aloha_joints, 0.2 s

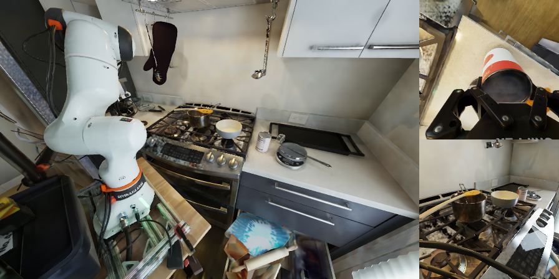R joints 45 30 28 -110 -28 143 39, 214 622 105, 9 10 -99, -77 63 0, 75. Camera -13 -456 570, 58 56 -59, 68 -73 -2
[0.783, 0.522, 0.490, -1.918, -0.496, 2.488, 0.687, 0.85]

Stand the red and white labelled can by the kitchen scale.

[0.719, 0.443, 0.506, -1.952, -0.431, 2.457, 0.653, 0.40]
